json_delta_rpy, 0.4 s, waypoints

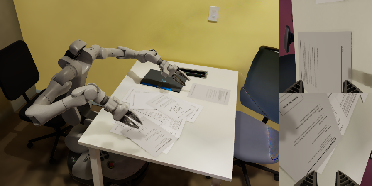R 525 -300 153, 71 23 -67, 57 37 73, 26. L 668 362 81, 86 1 -52, -52 3 -85, 53. Camera 932 -1404 1175, -28 78 -56, 94 34 0

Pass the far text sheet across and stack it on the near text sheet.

{"right": {"position": {"x": 0.0, "y": 0.2, "z": 0.2}, "rotation": {"roll": 0.0, "pitch": 0.0, "yaw": -0.1}}, "left": {"position": {"x": 0.1, "y": -1.4, "z": 5.0}, "rotation": {"roll": 0.2, "pitch": -0.4, "yaw": 0.0}, "grip": 0.50}}
